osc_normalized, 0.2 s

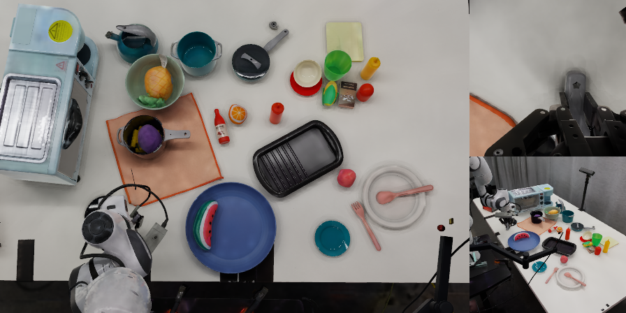R 365 209 18, 0 0 -100, -82 58 0, 24. Camera 302 -82 1384, 21 1 -98, 2 -100 0

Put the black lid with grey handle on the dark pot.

[0.004, 0.005, -0.006, 0.000, 0.000, 0.000, 1.00]
